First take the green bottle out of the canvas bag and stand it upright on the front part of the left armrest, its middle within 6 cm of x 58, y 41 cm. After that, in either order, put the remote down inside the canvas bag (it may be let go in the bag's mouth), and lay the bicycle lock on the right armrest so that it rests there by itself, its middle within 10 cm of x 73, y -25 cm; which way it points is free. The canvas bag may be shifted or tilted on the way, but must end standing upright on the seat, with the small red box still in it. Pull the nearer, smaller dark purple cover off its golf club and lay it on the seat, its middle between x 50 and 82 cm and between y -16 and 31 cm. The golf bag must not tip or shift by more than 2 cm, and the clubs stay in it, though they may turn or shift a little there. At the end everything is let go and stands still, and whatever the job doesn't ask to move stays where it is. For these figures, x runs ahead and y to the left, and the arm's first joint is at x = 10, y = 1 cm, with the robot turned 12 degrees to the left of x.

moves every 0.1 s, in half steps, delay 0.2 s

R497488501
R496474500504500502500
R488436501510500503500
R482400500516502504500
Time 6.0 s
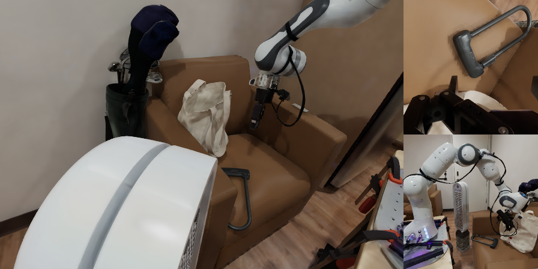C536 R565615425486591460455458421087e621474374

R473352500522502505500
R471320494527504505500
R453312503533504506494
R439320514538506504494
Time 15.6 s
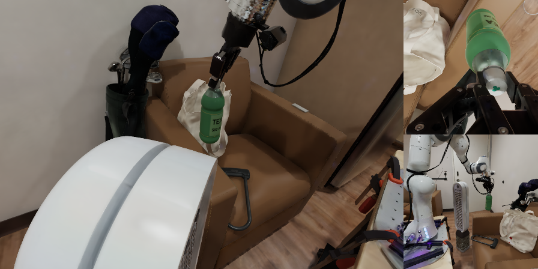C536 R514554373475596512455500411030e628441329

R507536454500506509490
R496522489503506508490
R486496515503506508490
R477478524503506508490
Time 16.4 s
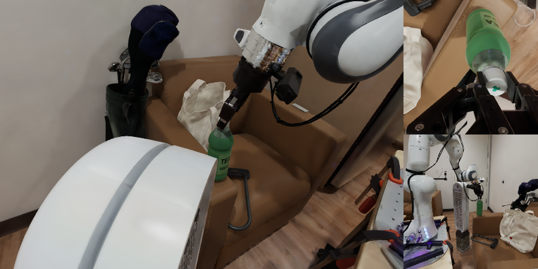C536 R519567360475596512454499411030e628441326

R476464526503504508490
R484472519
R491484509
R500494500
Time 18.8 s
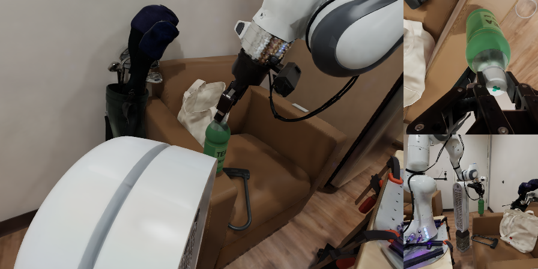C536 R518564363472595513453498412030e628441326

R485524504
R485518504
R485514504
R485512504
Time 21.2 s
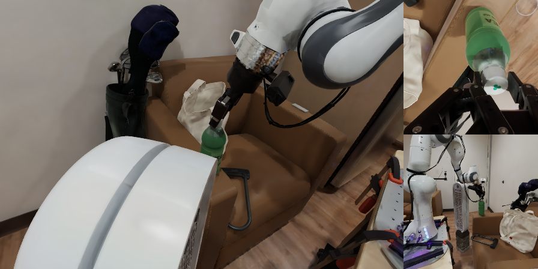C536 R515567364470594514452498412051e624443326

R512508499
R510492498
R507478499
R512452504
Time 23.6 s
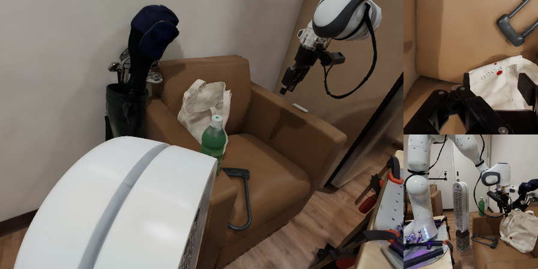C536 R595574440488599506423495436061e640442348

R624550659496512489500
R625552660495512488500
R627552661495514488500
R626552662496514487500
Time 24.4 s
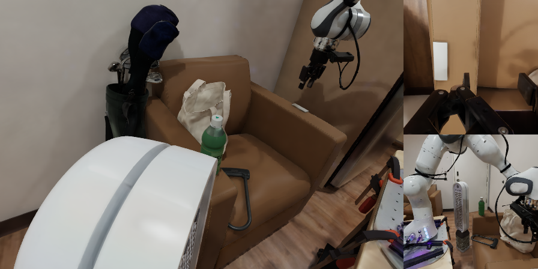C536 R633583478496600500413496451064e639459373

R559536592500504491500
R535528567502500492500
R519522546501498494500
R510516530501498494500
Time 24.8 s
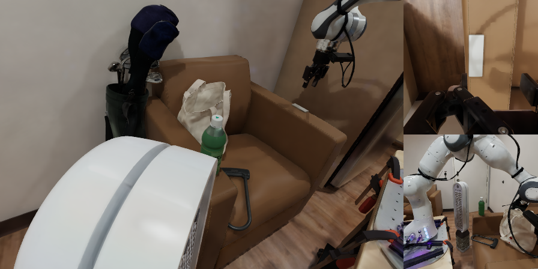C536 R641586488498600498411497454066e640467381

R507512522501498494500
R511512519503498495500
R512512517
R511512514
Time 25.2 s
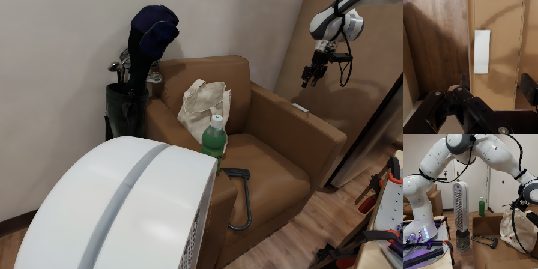C536 R641587490498600498411497454066e640470383

R508510511
R503506508
R498502504
hold
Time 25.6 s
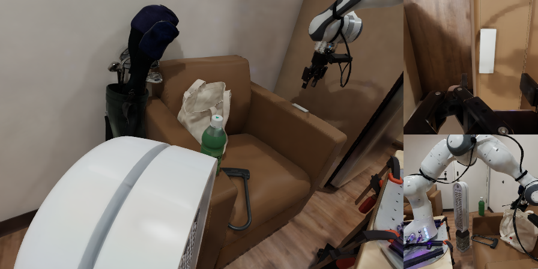C536 R642589492500600499411499454066e640472384

hold
hold
hold
hold
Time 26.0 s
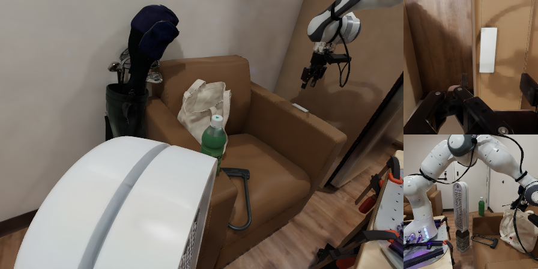C536 R642588492500600499412500453066e639472384

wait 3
R500500496
R501512494
R500524491
R500558487
R497590483
R497612480
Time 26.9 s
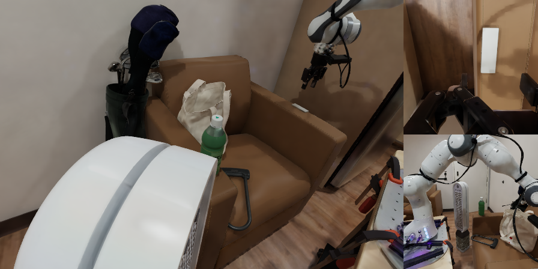C536 R643590491500600499412500453066e639473384

R496622482
R496604489
R497582496
R498558504
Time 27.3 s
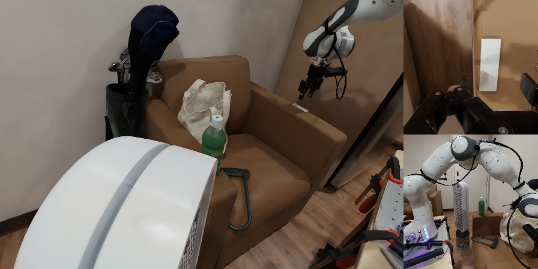C536 R643608487501600499412501453066e637478387

R495542509
R495526511
R493516514
R493508514
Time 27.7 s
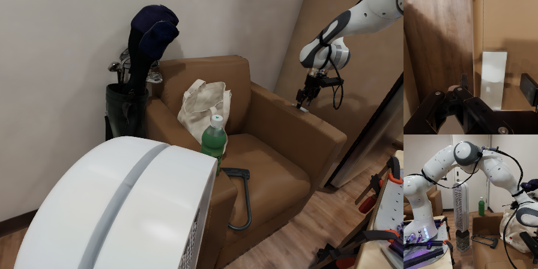C536 R643614486502600499412501453066e637482388

R493506514
R492506512
R492508512
R494508508
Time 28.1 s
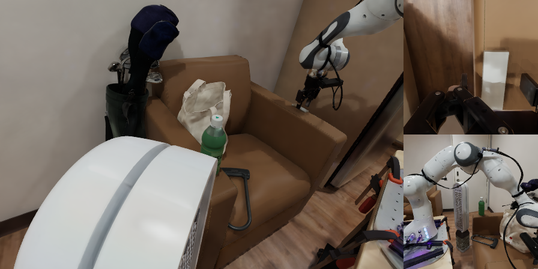C536 R643614487501600499412501453066e637483389

R496506507
R498504504
hold
hold
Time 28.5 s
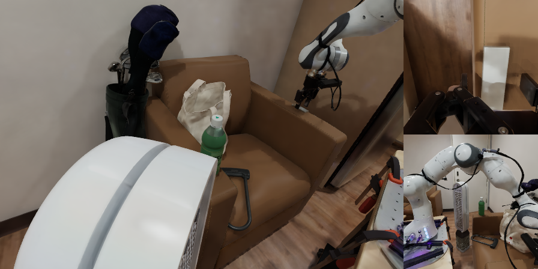C536 R642615488500600500412500453066e638484389

R500498496
R500498496
R500498496
R500498496
R500498496
R500496496
R501496498
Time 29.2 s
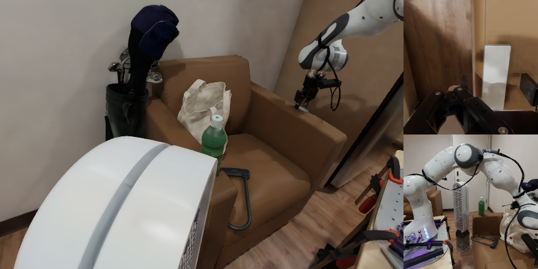C536 R642615488500600500412500453066e638484390

R501496498
R501496498500500500460
R501496498500500500460
R501496498500500500460
R501496498500500500460
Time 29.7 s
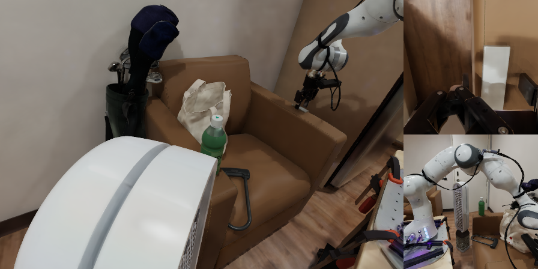C536 R642615488500600499412500453053e638484390

R501496498500500500460
R501496498500500500467
R501498498500500500470
R501498498500500500470
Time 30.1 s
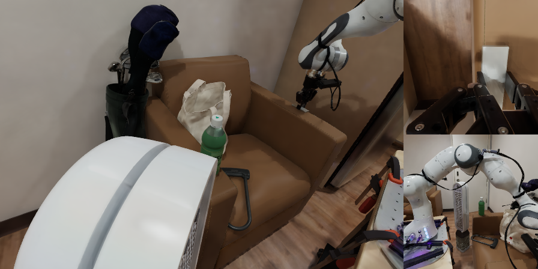C536 R642615488500600499412500453029e638484389

R501498498500500500470
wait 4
R502486496
R502472496
R502434496
R500400496
R482370491
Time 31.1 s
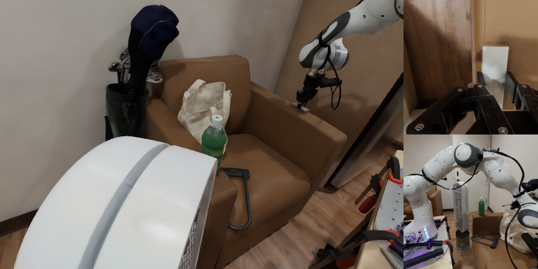C536 R642611489499600500411499454029e638480388

R465354485500494500490
R421370471503486499490
R387394461504482500490
R356424452506476501490
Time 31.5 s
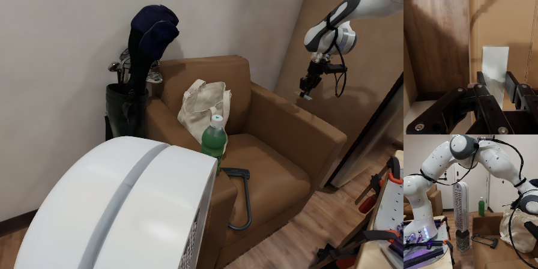C536 R635590489496600501413497450029e637471382

R340444448507474499490
R333456449507474499490
R332458455509474500490
R333462463511476501490
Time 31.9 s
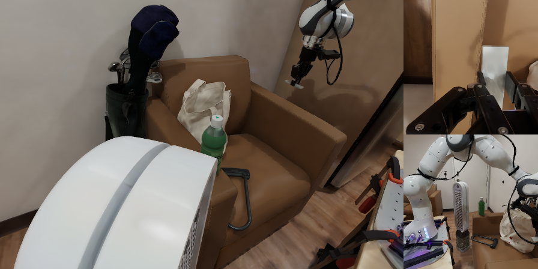C536 R610580481493600502422495438029e632464374

R333466467513478502490
R331472471513482502490
R329478474513484502490
R325486479513486500490
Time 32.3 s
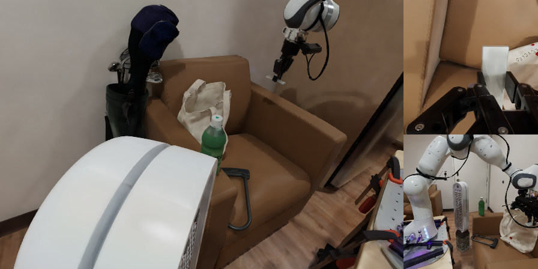C536 R583575473488599503432494427029e627462368

R322494484513486500490
R318504488513488500490
R315514494513488500490
R313522497513490500490
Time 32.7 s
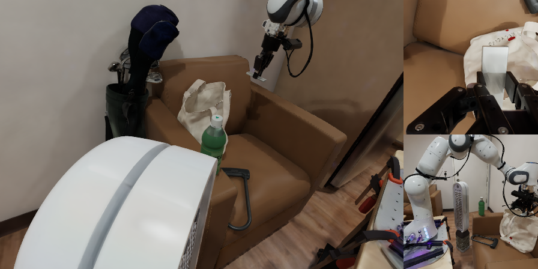C536 R560571466485599504439494421029e621463365

R312526499512490499490
R326526502510492498490
R342526503510492498490
R380524511508496497490
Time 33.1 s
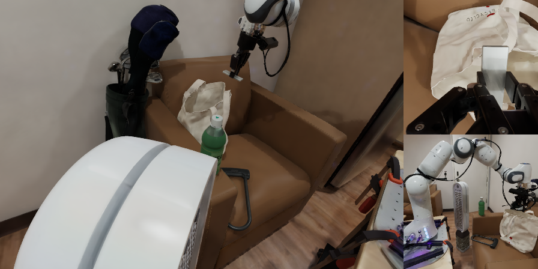C536 R533571461482598506446495416029e613470364

R412522518508498497490
R448520523506502496490
R471518526506504496490
R484516523506506496490
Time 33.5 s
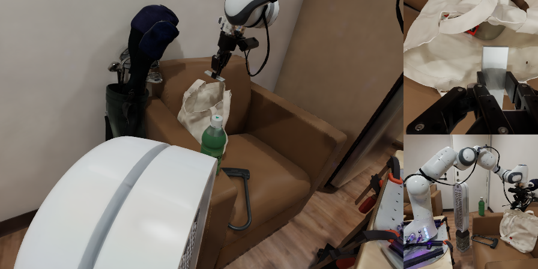C536 R518573459481598507450497414029e607479365

R491514522504506496490
R495514520504506496490
R495514520504506497490
R494512517504506497490
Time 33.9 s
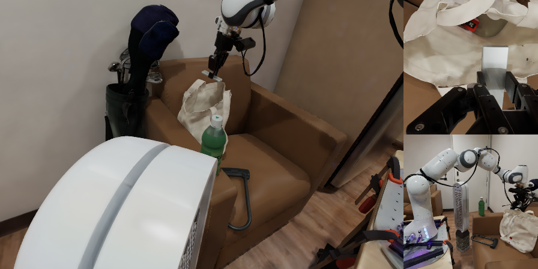C536 R518573460482598508450497414029e606482366

R492508512
R492502507
R493496501
R496494498
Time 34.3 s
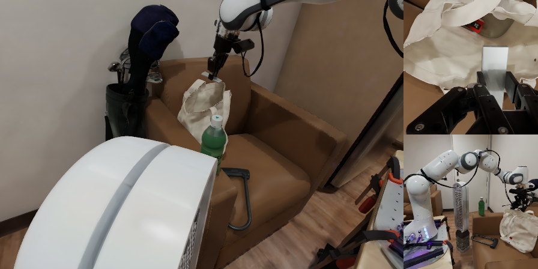C536 R517575462483598510447500415029e606485367

R499494497
R502496496
R504498497
R504500497
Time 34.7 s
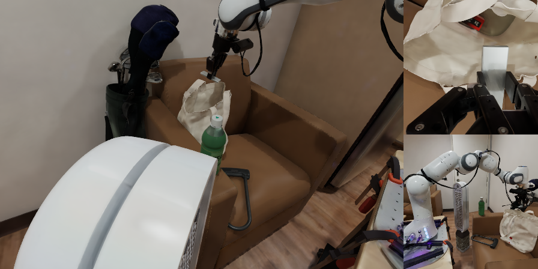C536 R516574462483598510447500415029e606485367

R502500496
R502500496
R502500496
R504500497
R504500497
R504500497
R504500497
R504512497
R501526498
R498562499
R494596504
R489628508
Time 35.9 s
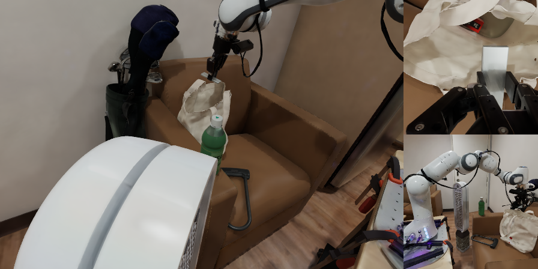C536 R518578461484598508447499415029e605488368

R486650515504498504490
R484652519504498504490
R478644522505498507490
R475610523505498507490
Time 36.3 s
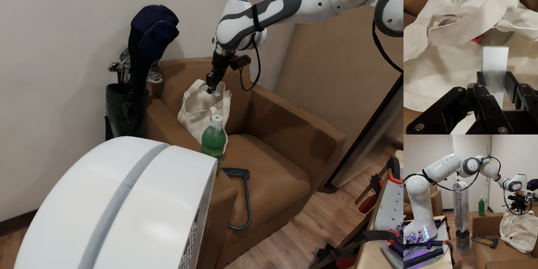C536 R519596460486599508447499415029e604494369

R474580525505498507490
R473544522505498507490
R474518520504500509490
R475504519504500509525
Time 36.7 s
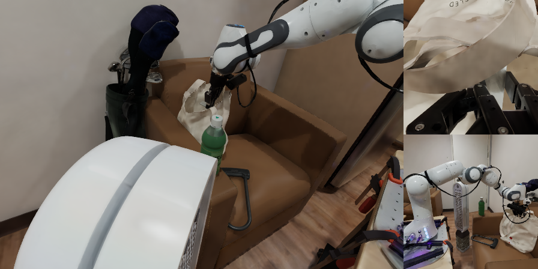C536 R519611460486599508448500415029e603505371

R478500516503500508525
R482502513504500506525
R483506512502500505518
R487508507502500505509
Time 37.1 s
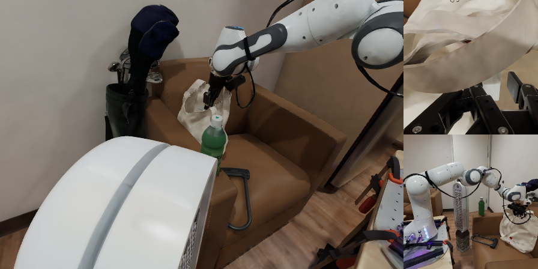C536 R517611462485598509448500415046e603508372

R488508505
R494506504
R496500503
hold
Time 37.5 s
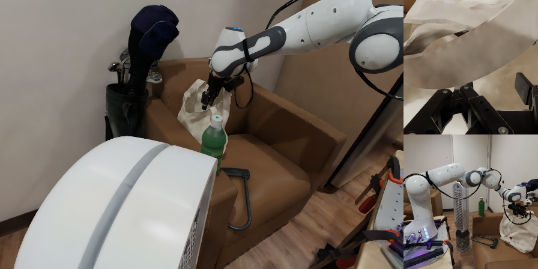C536 R516612462483598510447499415055e603510372

R500496500
R503496499
R503498499
R505498498
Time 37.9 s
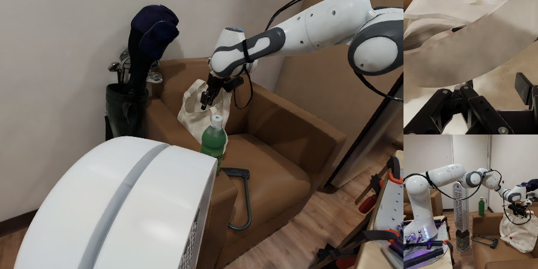C536 R515612463482598510447499415055e603511372

R505498498
R505498498
R505498498
R504500497
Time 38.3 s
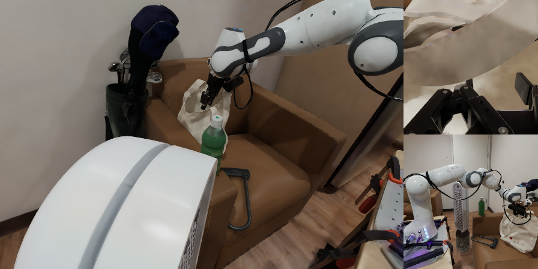C536 R515612463482598510448499415055e603511372

R504500497
R502500496
R502498496
R502498496
R502484496
R502470496
R502430496
R503394495
R507352490
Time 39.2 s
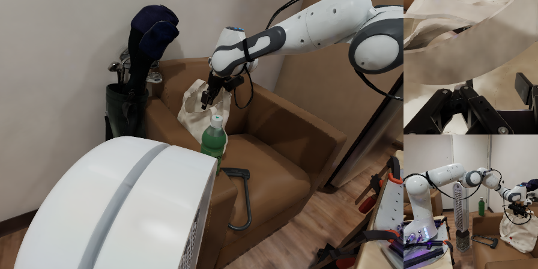C536 R515608464482598511448500415055e603506372

R513324484
R528328463494496495500
R541344445493492492500
R568394406493484487500
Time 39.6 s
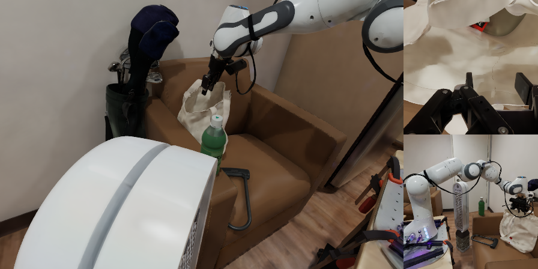C536 R514587465480597512448500415055e604494369

R590436375493478483500
R612476346492472480508
R624496330495468479508
R632512323497466480510
